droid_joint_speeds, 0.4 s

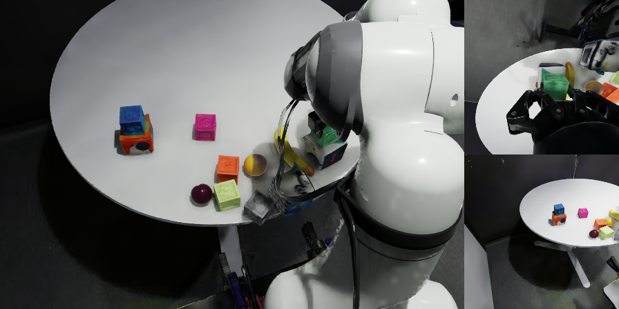R joints -24 16 -4 -133 4 149 -43, 457 -245 116, -1 1 -100, -20 98 1, 59. Camera -75 213 1025, 50 -19 -84, -35 -94 0

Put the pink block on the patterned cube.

[0.04, -0.18, -0.01, 0.01, -0.04, -0.19, 0.07, 0.10]
